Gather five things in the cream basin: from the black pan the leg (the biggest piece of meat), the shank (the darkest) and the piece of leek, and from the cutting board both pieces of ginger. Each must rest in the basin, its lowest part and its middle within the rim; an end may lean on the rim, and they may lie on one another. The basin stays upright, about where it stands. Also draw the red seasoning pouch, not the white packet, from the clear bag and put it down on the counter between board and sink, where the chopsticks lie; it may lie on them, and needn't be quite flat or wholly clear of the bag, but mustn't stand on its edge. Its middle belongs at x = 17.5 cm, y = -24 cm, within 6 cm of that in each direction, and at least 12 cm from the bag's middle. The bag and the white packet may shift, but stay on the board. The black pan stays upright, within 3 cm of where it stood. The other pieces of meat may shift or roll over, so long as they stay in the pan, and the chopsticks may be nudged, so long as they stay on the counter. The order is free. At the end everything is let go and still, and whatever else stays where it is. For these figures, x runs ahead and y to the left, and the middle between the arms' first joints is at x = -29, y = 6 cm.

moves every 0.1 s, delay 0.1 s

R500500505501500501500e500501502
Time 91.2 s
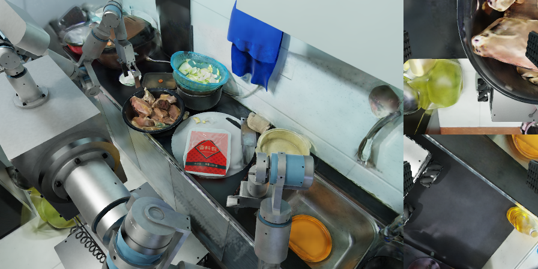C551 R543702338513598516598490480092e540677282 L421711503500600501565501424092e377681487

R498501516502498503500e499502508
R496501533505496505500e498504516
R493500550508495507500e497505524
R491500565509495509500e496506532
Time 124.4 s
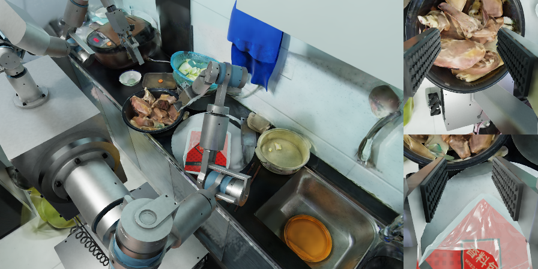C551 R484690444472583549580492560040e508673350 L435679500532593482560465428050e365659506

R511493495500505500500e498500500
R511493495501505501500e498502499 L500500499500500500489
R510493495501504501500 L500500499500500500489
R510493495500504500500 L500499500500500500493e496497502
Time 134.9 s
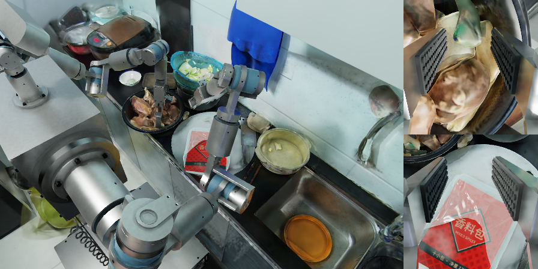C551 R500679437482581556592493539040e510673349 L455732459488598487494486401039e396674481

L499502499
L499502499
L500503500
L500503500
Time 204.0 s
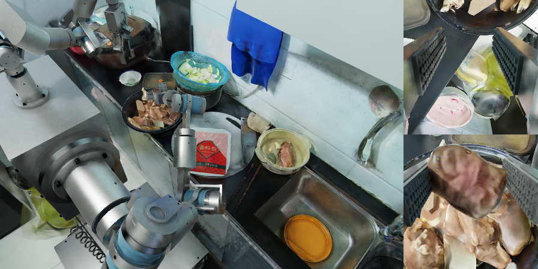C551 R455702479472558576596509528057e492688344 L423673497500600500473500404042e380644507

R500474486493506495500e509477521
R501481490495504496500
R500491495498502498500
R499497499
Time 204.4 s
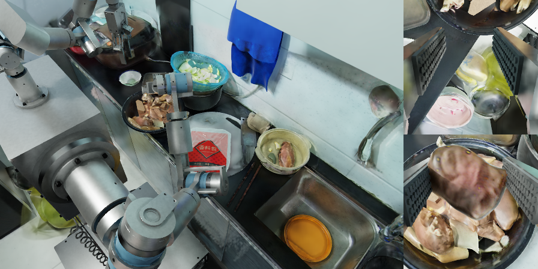C551 R455693474482567572598505520057e494680351 L423673497500600500473500404042e380644507

hold
hold
hold
R519507500497504500500e506499499
R570527494491515502500e523498494
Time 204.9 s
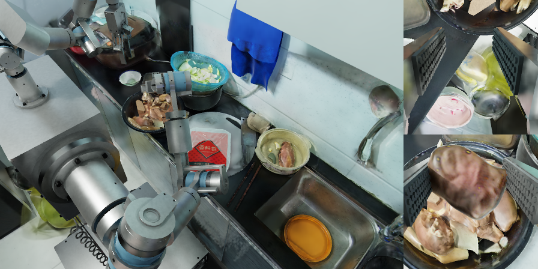C551 R456692474483567572598505519057e496679351 L423673497500600500473500404042e380644507

R633547481485529504500e543497484
R679555459481541505500e557493476
R612531469488526503500e536494484
R616524453489528503500e537492480
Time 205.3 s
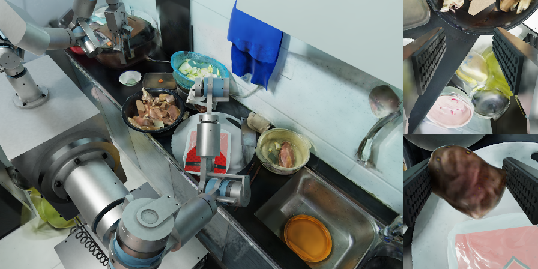C551 R508710463506581559596510475057e511678345 L423673497500600500473500404042e380644507

R659528420487543507500e551487468
R609516441492529504500e535491477
R585508441493525504500e528490479
R594508427493531505500e531487476
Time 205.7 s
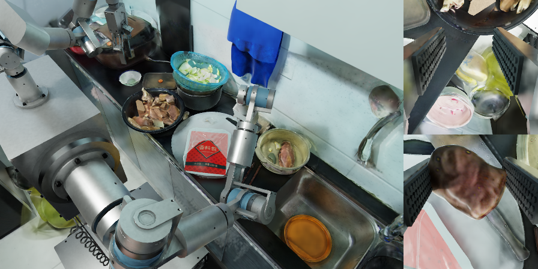C551 R557719439523589539574510434057e526674335 L423673497500600500473500404042e380644507

R574503440495524503500e524490479
R526500477498508501500e509496492
R504499496
hold
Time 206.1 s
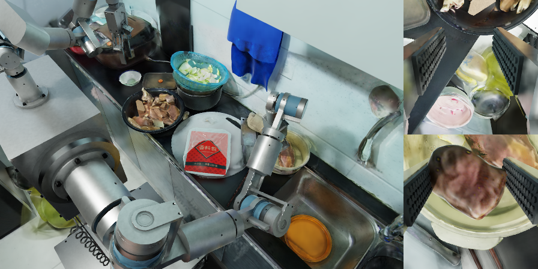C551 R579720420528592527554508416057e533671329 L423673497500600500473500404042e380644507

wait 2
R499506499
R499512499
R500513500
R500511499e489510502
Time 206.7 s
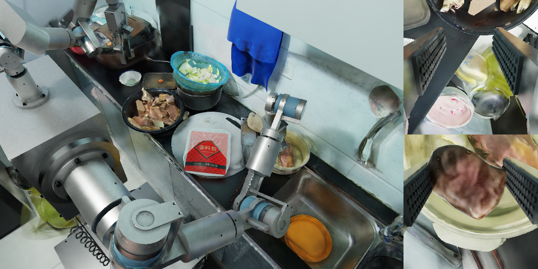C551 R579722421528592528555509417057e533672329 L423673497500600500473500404042e380644507

R500511499e488511503
R498514500
R498515500500501501500
R499515500
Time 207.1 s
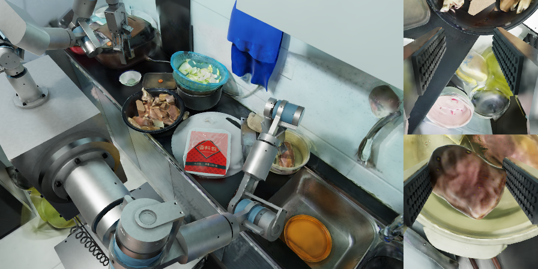C551 R579727420528592528554508416057e529676329 L423673497500600500473500404042e380644507

R500515500
R500514500e490510500
R500512500e489509501
R499512501
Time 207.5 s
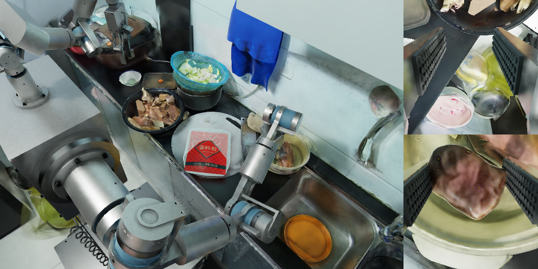C551 R579733420528592527554509416057e527678329 L423673497500600500473500404042e380644507

R500513501
R501515500
R500511500
R500505500500500500514
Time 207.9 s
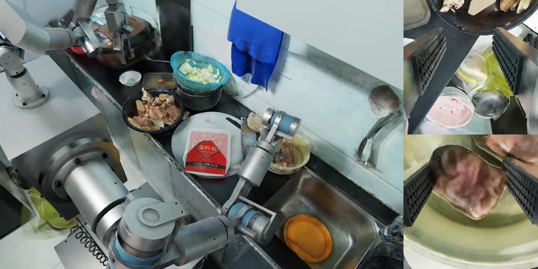C551 R580738421528592528553509416057e525680329 L423673497500600500473500404042e380644507

R500501500501500500513e495503501
R500500500500500500509e495503501
hold
hold
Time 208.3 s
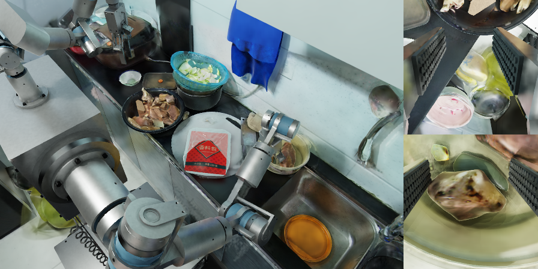C551 R579740421528592528554509416068e524681329 L423673497500600500473500404042e380644507

hold
R499489499
R497479497
R493464496504500498500
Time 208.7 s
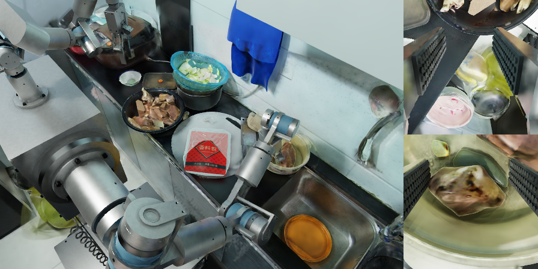C551 R578737420527592527554509416068e524681328 L423673497500600500473500404042e380644507

R489454493507500498500
R484461491512499496494
R481470491516500494494
R479478490517500495491e478534461
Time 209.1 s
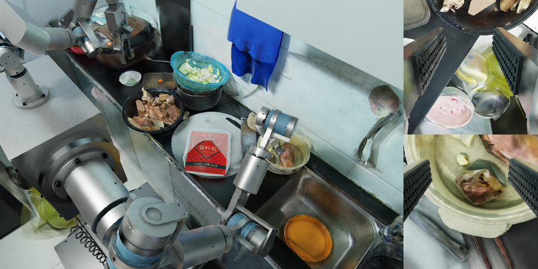C551 R573719418532585541555518419065e523685321 L423673497500600500473500404042e380644507

R480479492517499495495e475531459
R480481491517499494493
R480480491518500494495
R480481491518500494492
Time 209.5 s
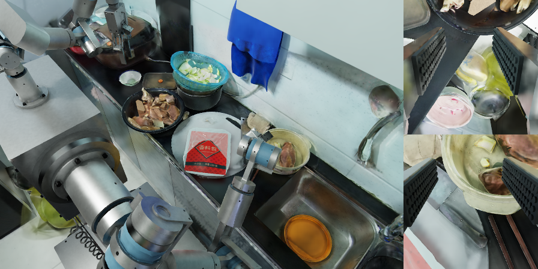C551 R564709415538569562558534426056e513698303 L423673497500600500473500404042e380644507

R481481491517500494495
R481480491517500495492
R480480491518499495495
R480481491518499494492
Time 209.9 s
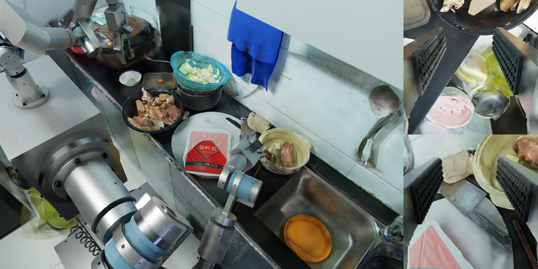C551 R556699412543546578562547438047e499704283 L423673497500600500473500404042e380644507

R480481491517500494495
R480480491517500495492
R480480491516500495495
R485485493512500496495
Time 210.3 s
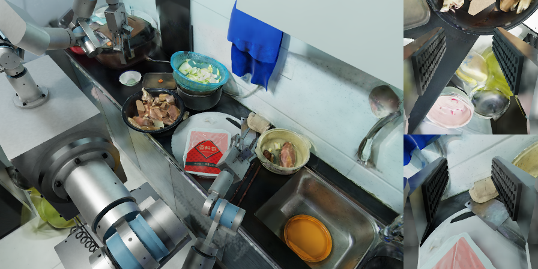C551 R547689409545520587567556452038e485704263 L423673497500600500473500404042e380644507

R489490495509500497500
R495495497505500498500
hold
hold
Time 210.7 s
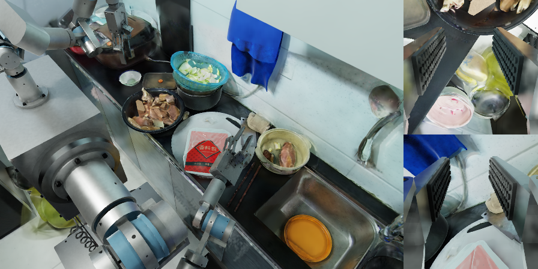C551 R543685407545508589570559459035e478702256 L423673497500600500473500404042e380644507

hold
hold
R492505502501498503500e504498495
R468519504503492511500e512491481
R443537501504486521500e521481465
